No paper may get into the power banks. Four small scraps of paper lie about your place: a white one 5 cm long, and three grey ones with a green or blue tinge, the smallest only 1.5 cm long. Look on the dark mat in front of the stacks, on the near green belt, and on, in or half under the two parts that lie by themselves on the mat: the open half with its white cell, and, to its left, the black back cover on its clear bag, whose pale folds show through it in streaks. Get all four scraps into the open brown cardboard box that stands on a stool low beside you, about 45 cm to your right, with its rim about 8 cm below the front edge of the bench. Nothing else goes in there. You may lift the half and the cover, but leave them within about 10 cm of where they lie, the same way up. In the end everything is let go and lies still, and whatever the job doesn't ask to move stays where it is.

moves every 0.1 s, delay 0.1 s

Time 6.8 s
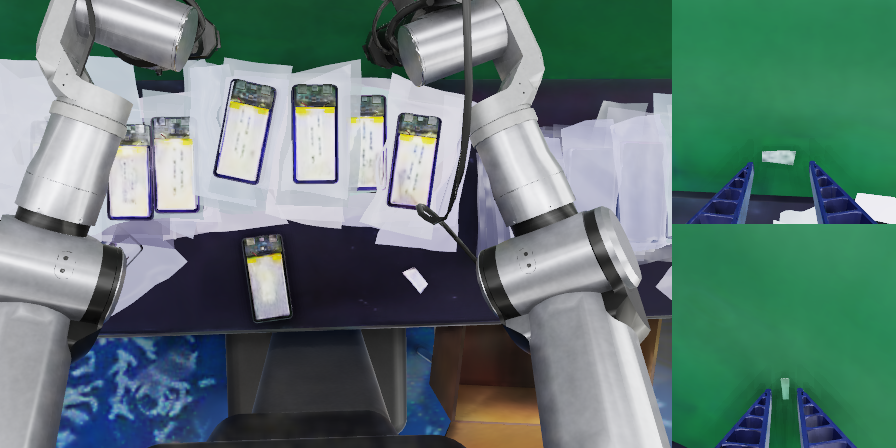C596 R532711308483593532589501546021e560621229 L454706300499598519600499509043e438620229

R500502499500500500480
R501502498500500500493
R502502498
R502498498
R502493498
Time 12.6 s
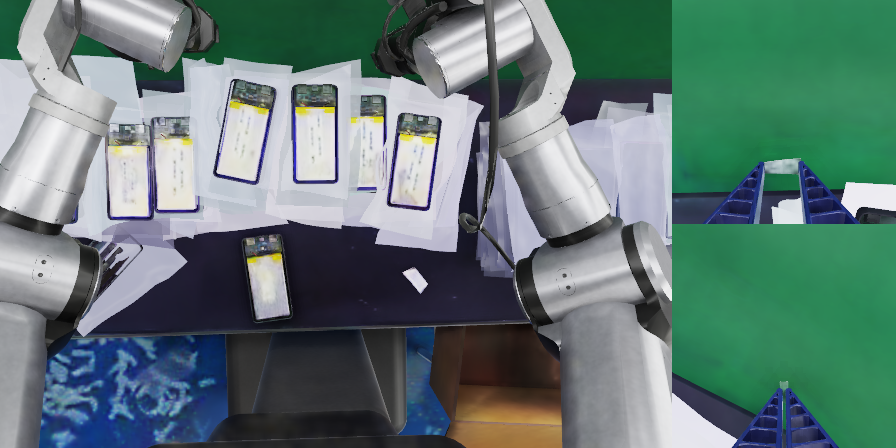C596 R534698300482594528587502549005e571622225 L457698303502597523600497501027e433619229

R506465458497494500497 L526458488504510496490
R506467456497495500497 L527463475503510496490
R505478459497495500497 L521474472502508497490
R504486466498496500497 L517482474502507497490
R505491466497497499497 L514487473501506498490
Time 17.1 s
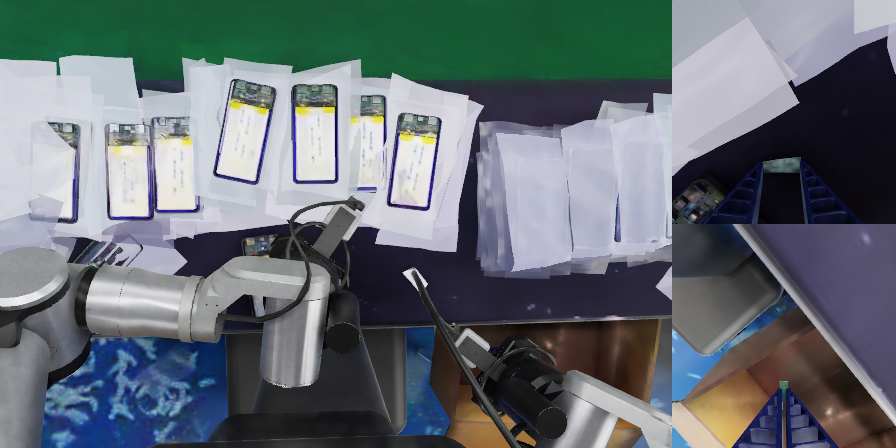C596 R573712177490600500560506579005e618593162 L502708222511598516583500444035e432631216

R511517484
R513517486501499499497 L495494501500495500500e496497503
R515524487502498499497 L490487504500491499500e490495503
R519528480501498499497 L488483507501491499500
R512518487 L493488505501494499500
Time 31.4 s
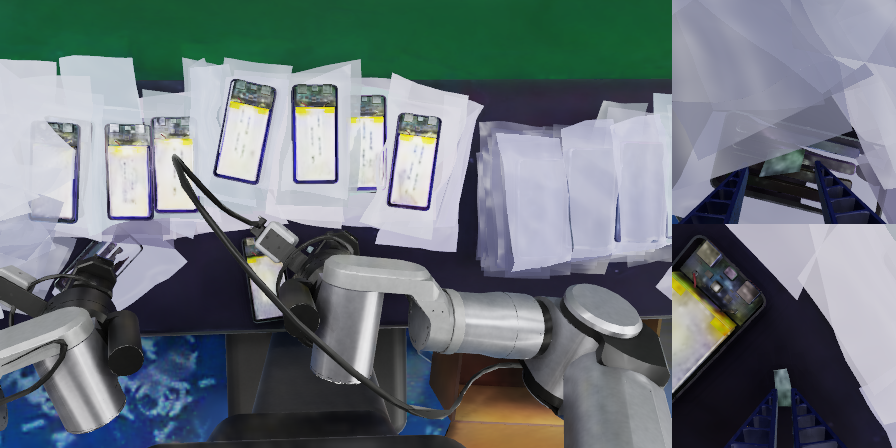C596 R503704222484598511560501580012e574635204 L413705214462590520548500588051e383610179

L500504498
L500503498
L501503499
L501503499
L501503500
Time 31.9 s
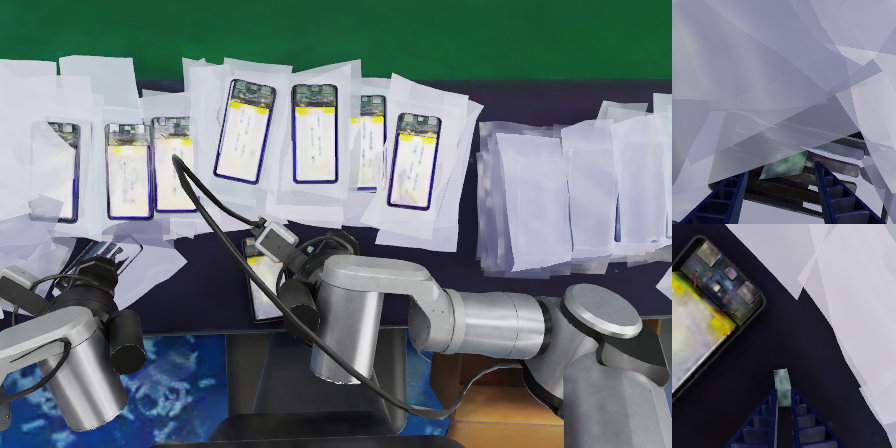C596 R503704222484598511560501580012e574635204 L413706214462590520548500588051e384611179

L500503500
L500502500
L500502500
L501502500
L500500500
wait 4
L500501500
L500501500500500500460
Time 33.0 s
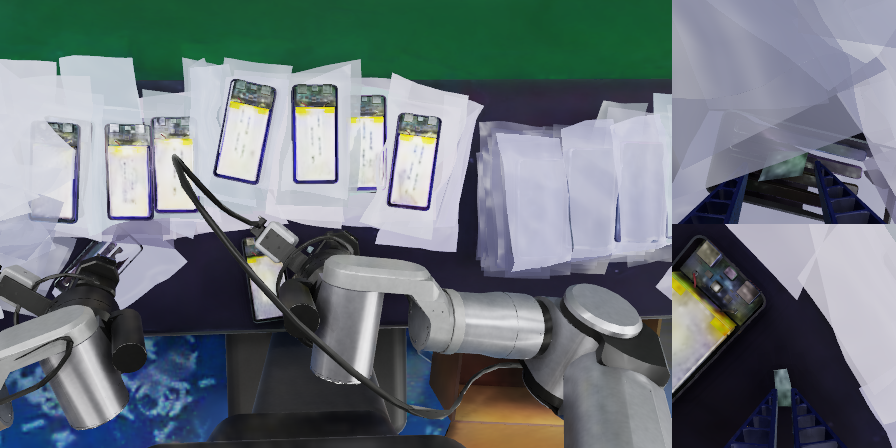C596 R503704222484598511560501580012e574635204 L413707214462590520548500588051e384612179

L500502500500500500460
L500502499500500500462
L500502499500500500465
L500497499499500500465
L500493499499500500465
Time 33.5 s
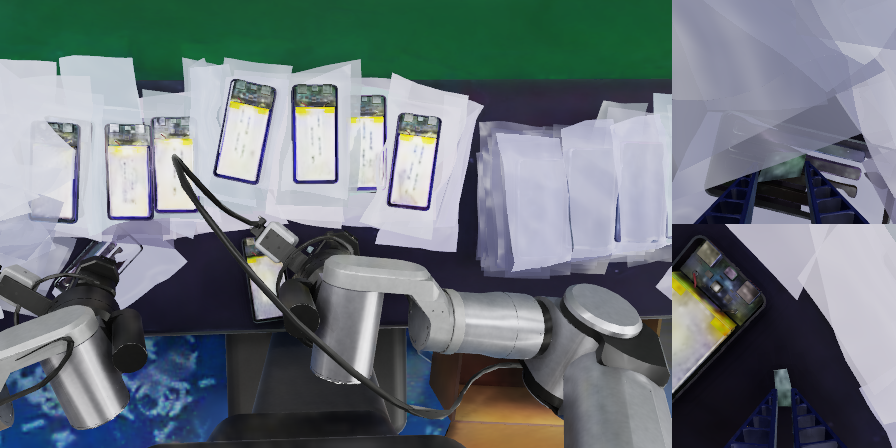C596 R503704222484598511560501580012e574635204 L413707214462590520548500588036e384612179

L501488500
L501487502
L501492502
L501497502
hold
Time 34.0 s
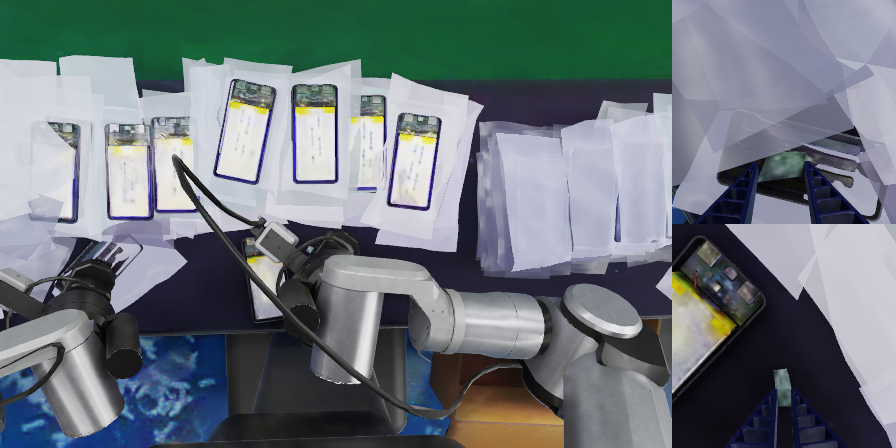C596 R503704222484598511560501580012e574635204 L413703213462590520548501588036e383610179

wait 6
R514498495498499501490 L509495504499505499490
R527496489497499501490 L519491507498510499490
R530497489497499500490 L520491506498510499490
R527497487497498501490 L521494505498510498490
R531498486498499501490 L522496506497511498490
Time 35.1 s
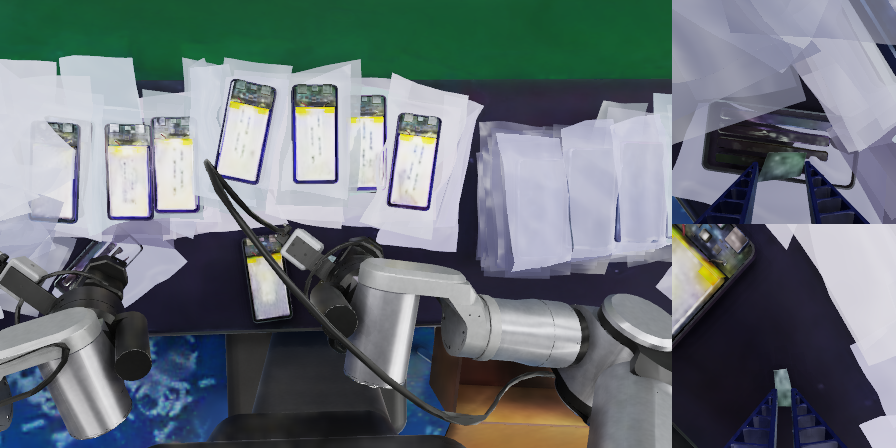C596 R512703218483598507558504581012e584632202 L420700216466591522558502581036e384611183

R533498484497499501490 L524496506497512498490
R521499489 L516497505498508499490
R521499490499499500490 L516499504498507499490
R527499485 L520500505498510498490
R533499481498499500490 L522500505498512498490
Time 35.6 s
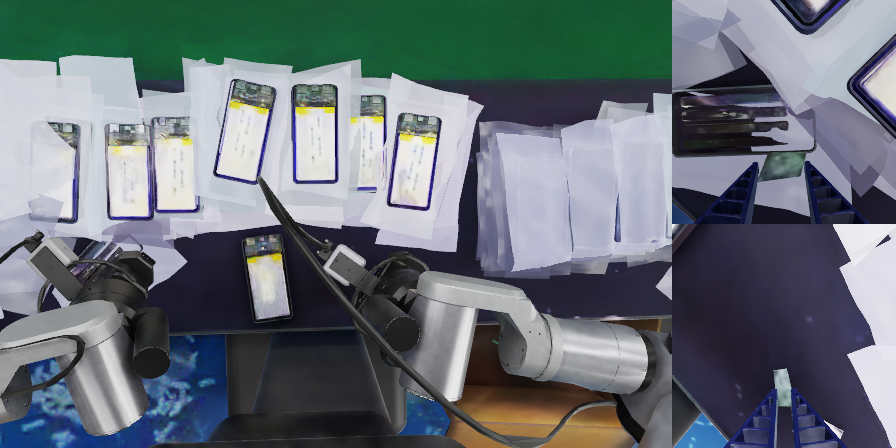C596 R526702211481598504556508582012e598624196 L430698219472593523572504569036e387615188

R521499487 L515500503498508499490
R521500488499499500490 L515500503498508499490
R526499484 L520500504498510499490
R532499480500499499490 L523501505498511498490
R521499486 L515501503498508499490
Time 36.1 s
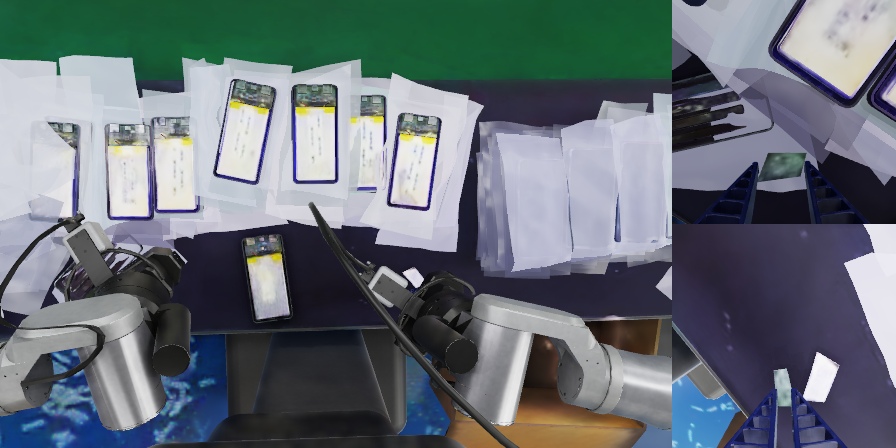C596 R540702204481598502555509583012e610613188 L440698221479595524583504555036e391618193

R521500485 L515501503498508499490
R527500483500498500490 L520501503498511499490
R532501479 L523501504498512498490e511503518
R521500486 L515501502499507499490e507499515
R521502484 L515500503499508499490
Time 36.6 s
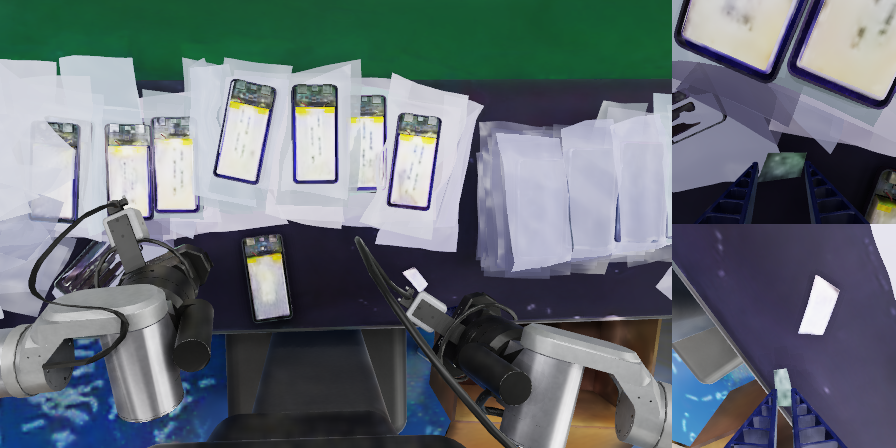C596 R553702196481598502553509584012e618599182 L450698223486596524592503540036e396620200

R525503481500499499490 L520501502498511499490
R532504475 L524500503499512499490
R520503483 L515500501499508499490
R520507482499499499490 L515501501499508499490
R522511479 L520501501499511500490
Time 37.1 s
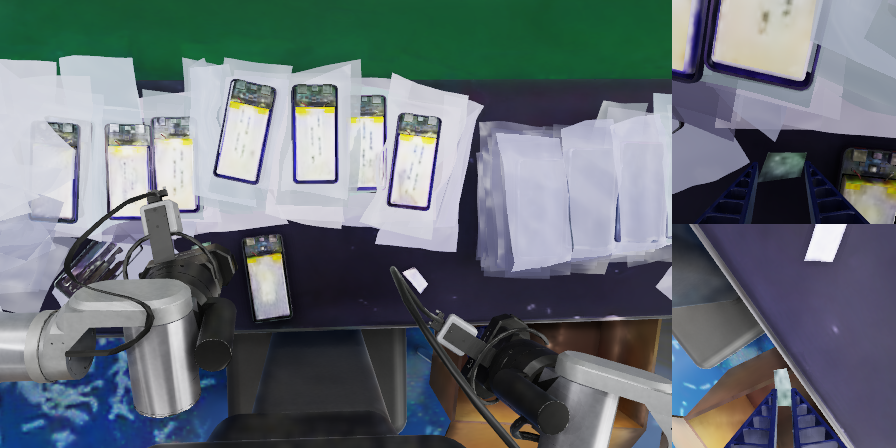C596 R563703188482598502552508585012e621589177 L459698224492597524597502523036e400622205

R528514473499499499490 L525500501499512499490e517502519
R518510481 L515500501499507500490e510498516
R516514482 L515500501500508500490
R517520482500499500490 L521501499500511499490
R521524477 L524501499499512499490
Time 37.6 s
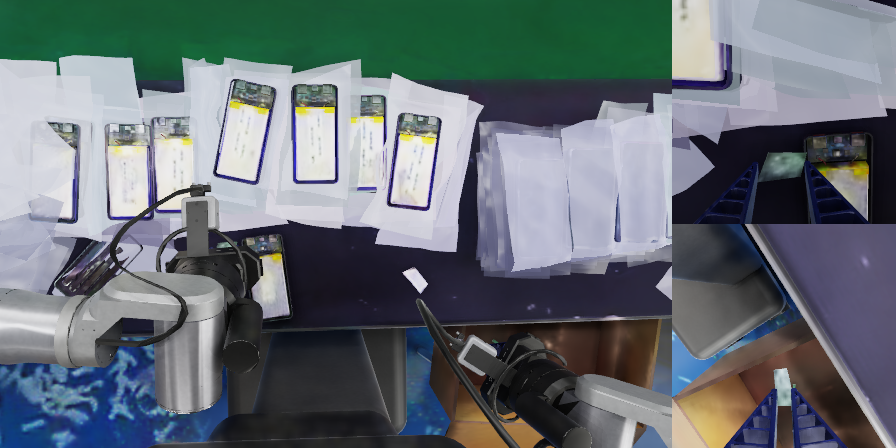C596 R572709180481598502551508586012e621586174 L468698225496597524600502508036e406622212

R515516484 L515501500499508500490
R513518485 L516501500500508500490
R513525485501499500490 L521502499500511500490e517498515
R517529481e493516482 L524501499500512499490e519496517
R512519486 L514501500500508500490
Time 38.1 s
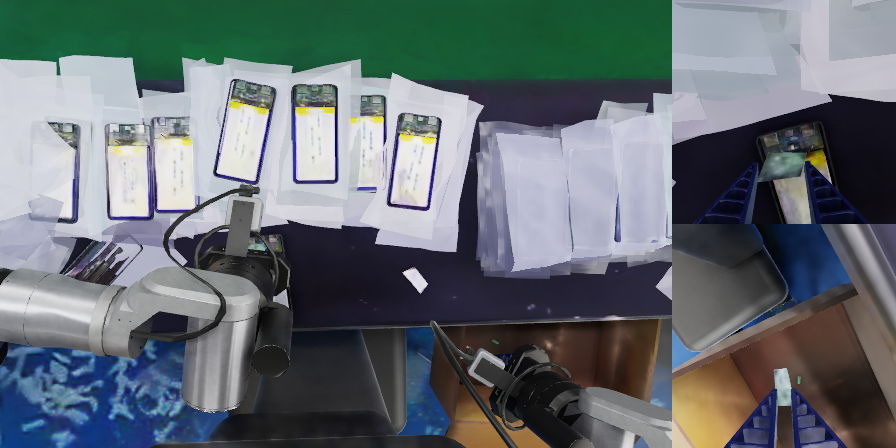C596 R580721171481598502549507587012e619592168 L480698224503597523599500487036e415623218

R512519489 L514502499500508500490
R513527489 L520504498500511500490
R516531486500499500490 L524504498500512500490
R511520490 L514503499500508500490
R511521492 L513505499500508500490
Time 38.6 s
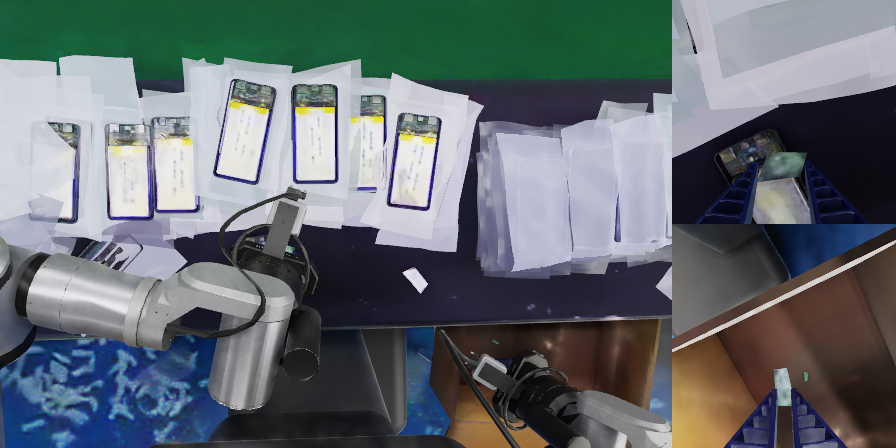C596 R585734165481598503549507587012e615600163 L490699224507597522595500469036e423623222

R511529492500501500490 L518508497500511500490e516498508
R514533491 L522508497500512500490e519498508
R512521494 L513506499500508501490
R511522497500501498490 L511507499500507500490
R510530497 L514510498500509500490
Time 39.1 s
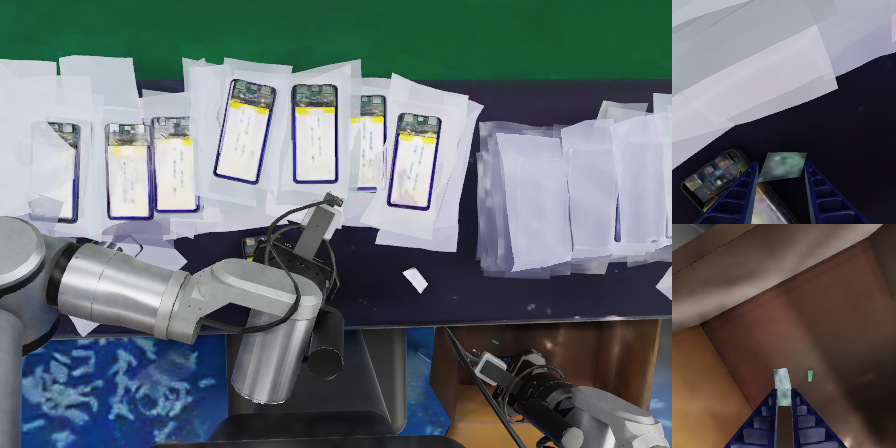C596 R590747162481598503551507586012e610610161 L499702223511597520589500454036e430623225

R510532498499502498490 L515511498500509500490
R512522498 L510508498500506500490
R508519499499501498490 L503506499
R506519498499502498490 L501505500
R504517499499502498490 L500504500
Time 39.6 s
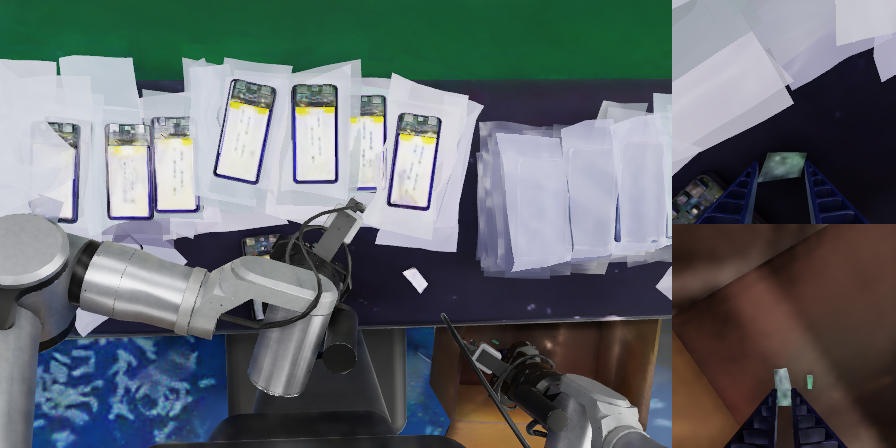C596 R593760161483599502554507584012e601622163 L503706222513597519583499445036e434624225

R506514498 L500503499
R504511499499501498490 L500503498
R502509500 L500503498
R502507499 L500503498
R502506499499501499490 L500503499
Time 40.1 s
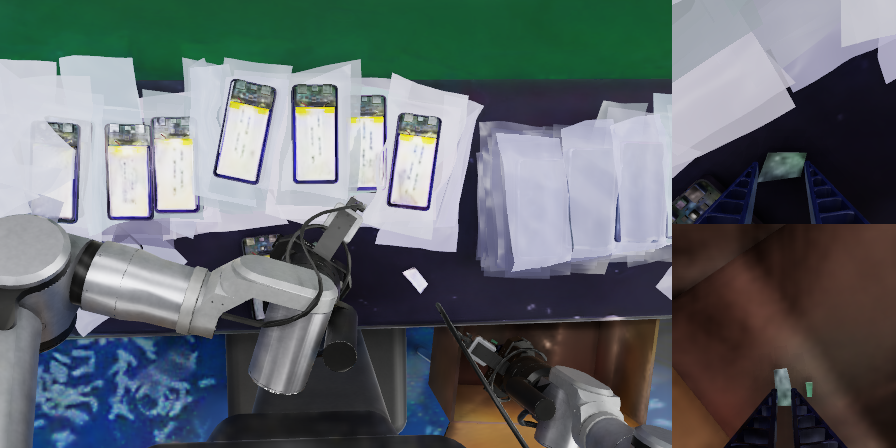C596 R594766161486599501555507583012e594629166 L503706223513597519583500445036e434624225

R503506499 L500503499
R502506500 L500503498
R503504499 L500502498
R503502500500501499517 L500503498500501500516
R502502500500501500517 L500503498500501500516
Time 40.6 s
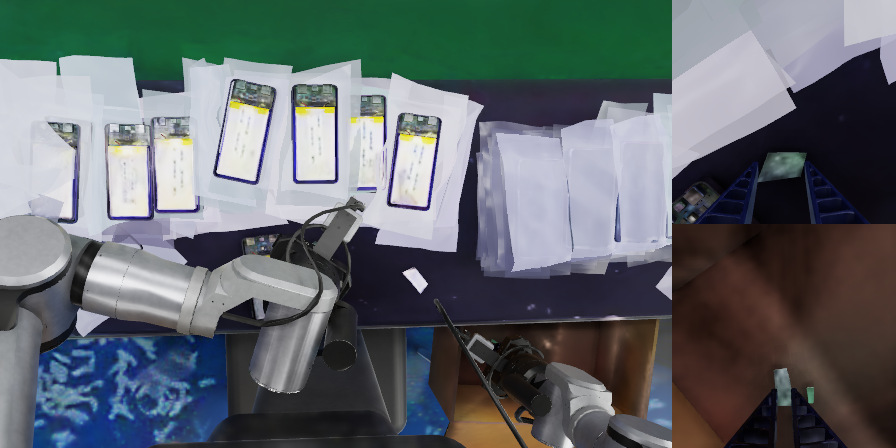C596 R594769161487599501556507582014e589632167 L503707223513597519583500445037e434624225

R501501499500500500512 L500503498500500500513
R502500499 L500502499
L500501498
R502500499 L500501498
R502500499
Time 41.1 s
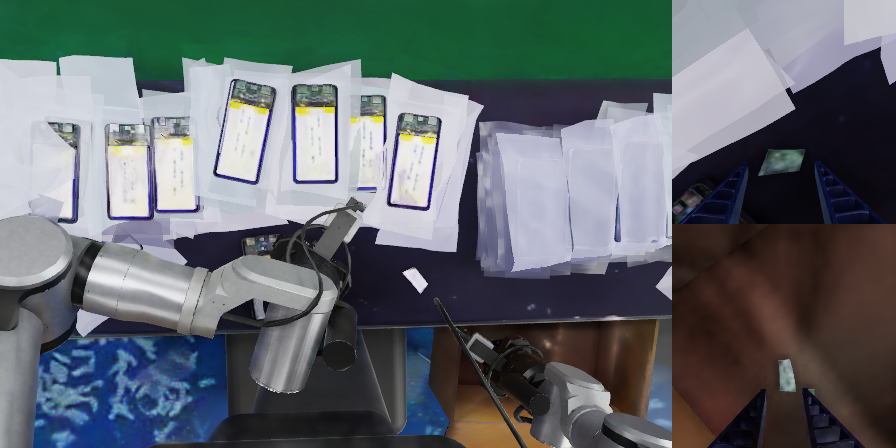C596 R594770161487599501557507582028e589633167 L503708223513597519583500445051e434624225

hold
hold
hold
R493482500501498504500 L487488502499497501500
R486463500502496508500 L475475504498494501500
R479452499502496508500 L467469507498492500500
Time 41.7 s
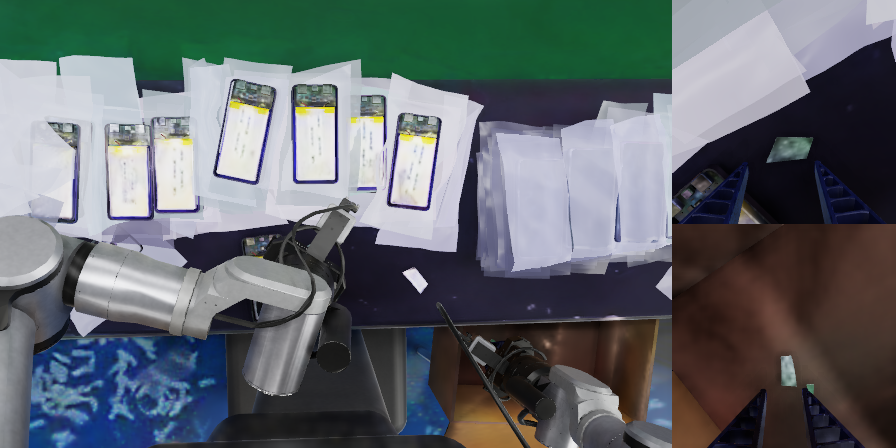C596 R594765160484599501554508584028e594628166 L499705222511598518585500447051e430623225

R470451501501497507500 L462469506497491500500
R472458503501498506500 L464477505498492500500
R477466504501499504500 L471483505499493500500
R480469503500499503500 L471487502498493500500
R487480502 L482491502499496500500e481494493
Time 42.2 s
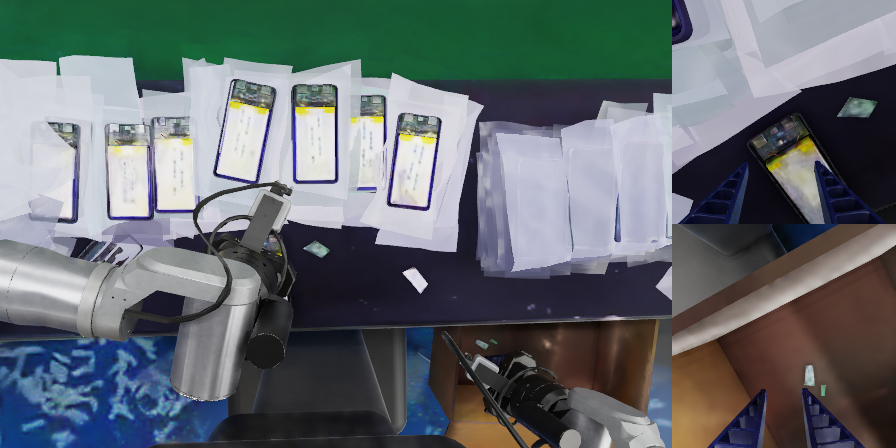C596 R583743161475597502550511586028e611608162 L481693225508598516592499461051e413615225

R487481504 L482493501498496500500
R484474506499500501500 L474492501498494499500
R479470508 L468491503499493500500
R486481504500500502500 L481494500499495500500
R485482505499500502505 L481494501499495500500
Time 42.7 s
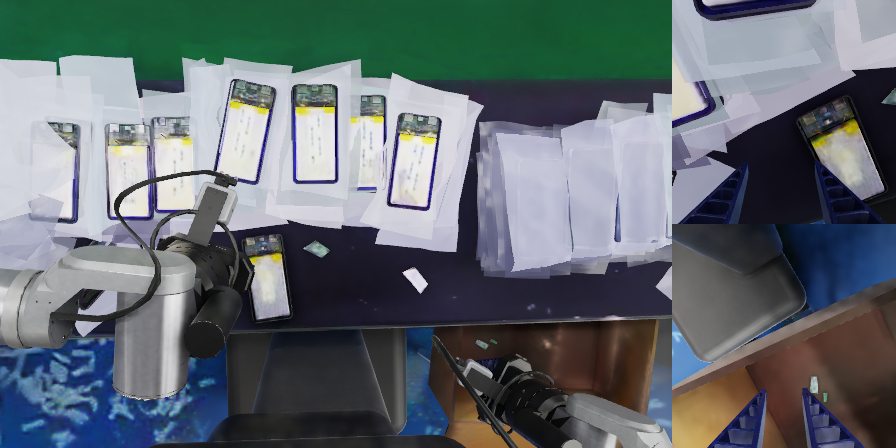C596 R575731164472596501548513587028e616600164 L468689225506599514595498470051e400608220

R484476508499500501505 L473493500498494500500
R477472511 L468492502499493500500
R486482506 L481495501500496500500e483490485
R485483508499500501500 L481495500500496500500e484490484
R483478510 L473493499500493499500
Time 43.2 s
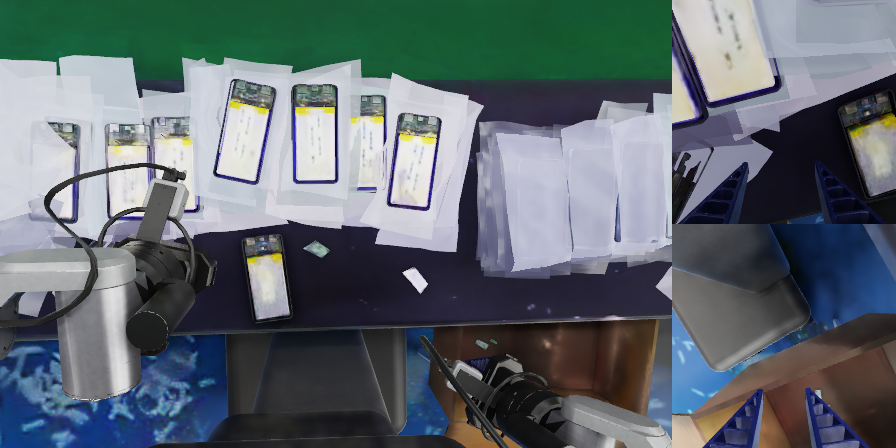C596 R566720167471596500548515586032e618595166 L456687226505599513598498480051e390600213

R477474514499500502500 L467492500500492500500
R485483508 L481495499500496500500
R485485510 L481494499501496501500
R481481512 L473491499501494500500
R475477517500500502500 L468491499501493500500
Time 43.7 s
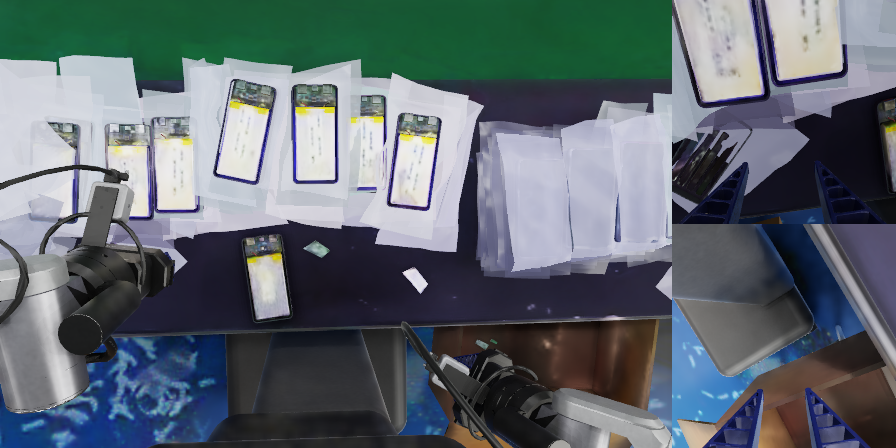C596 R558710172470595499548517586032e620593170 L442683225503599514600498490051e382590204

R485485512 L481494499501495501500
R486489515 L484494498501496501500
R481488519500501500500 L480492498502496500500
R473486525 L475491497503495501500
R483491516 L486494498502497501500
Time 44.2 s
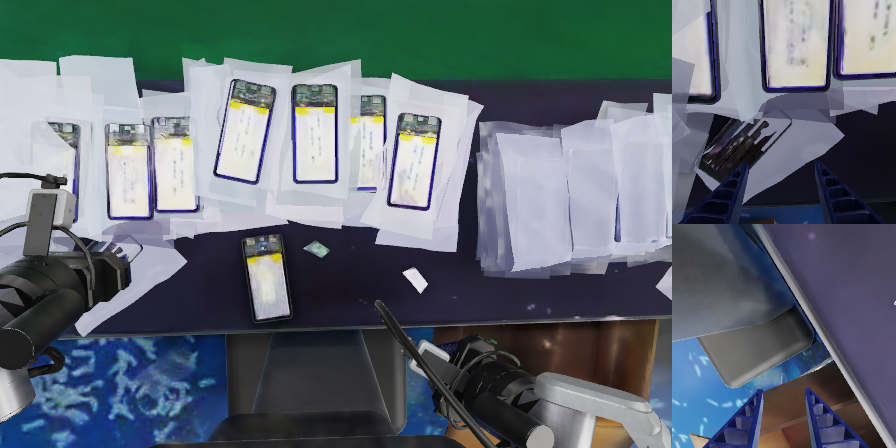C596 R548703180469595498549518586032e619596174 L430680224501599517600499500051e377577196

R483495518 L497498499
R480496523500500501500
R475494530
R485497519e493516505
R484498519501501501500e490518505
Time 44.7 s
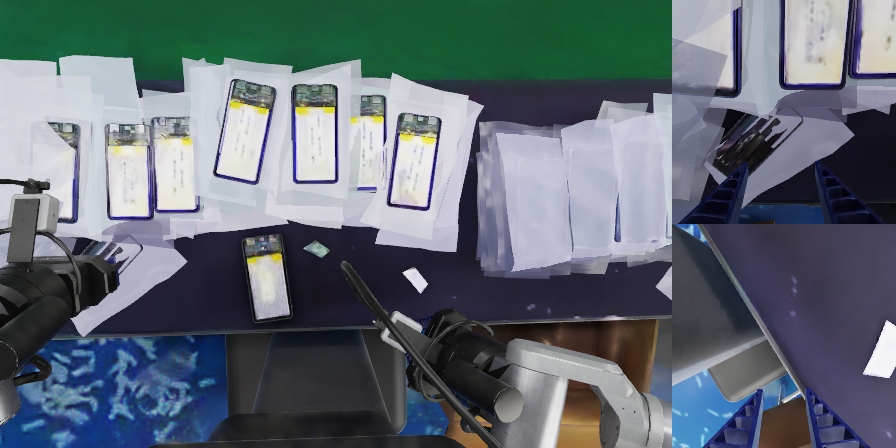C596 R538700191467594499549518586032e615605180 L428679224500598518600500502051e376574194

R480500522
R477500529502501500500
R486500519
R485500518501501499500
R480501523501501498500
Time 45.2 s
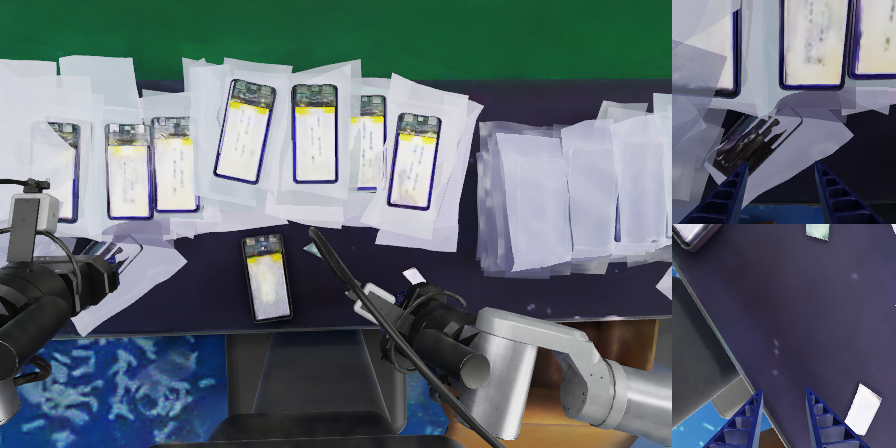C596 R528700201467594501550517585032e609615185 L428679224500598518600500502051e376574194

R475501528503501499500
R485501517
R484502516502501499500
R478504520503502498500
R475504522504501498500
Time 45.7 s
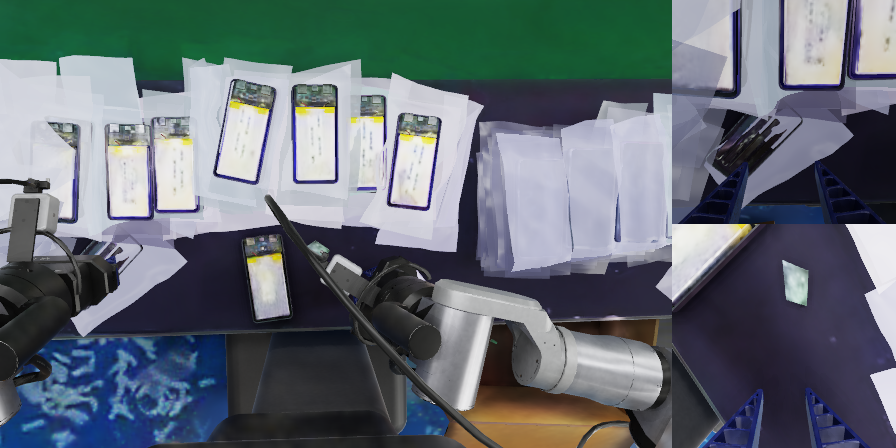C596 R518701212469595505552512585032e598625193 L428679224500598518600500502051e376574194

R484503514503501498500
R487505511503501498500
R486506509502501498500
R487505508502501498500
R491505507502501498500
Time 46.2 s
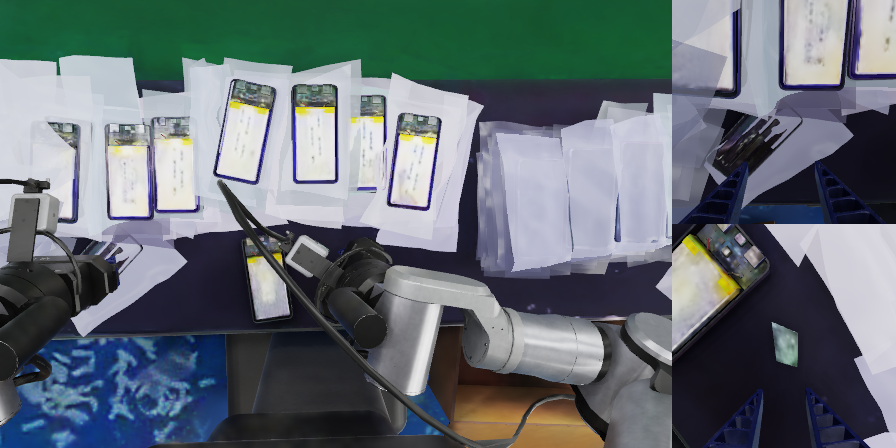C596 R508703219472595511554506584032e587632197 L428679224500598518600500502051e376574194

R492504505
R494503504501500499500
R495502503502500499500e492505497
R496503502e492505497
R496503502500501499500
